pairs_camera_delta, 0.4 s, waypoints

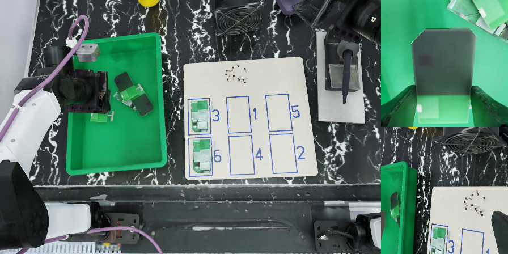R 237 -217 629, -40 -63 66, 83 7 56, 88. L -234 -56 856, 16 -11 98, 99 6 -16, 43. Camera 850, -8 -30 -95

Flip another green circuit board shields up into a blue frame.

R: position x=-20 y=+21 z=+11 rotation rx=-3.3 ry=-10.4 rz=-2.4 | L: position x=+6 y=-21 z=-67 rotation rx=-0.7 ry=+15.1 rz=-3.6 grip=-13
